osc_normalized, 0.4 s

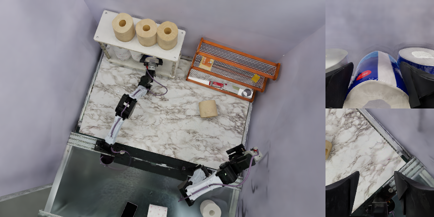R 162 -456 299, 50 -48 -72, -69 -72 0, 69. L 683 169 167, 89 7 45, 8 -100 -1, 90. Camera 98 -43 1522, 17 4 -98, 25 -97 0

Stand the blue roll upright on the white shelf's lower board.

[0.000, 0.000, 0.000, 0.000, 0.000, 0.000, -0.50, 0.044, 0.000, -0.004, -0.023, 0.343, 0.001, -1.00]
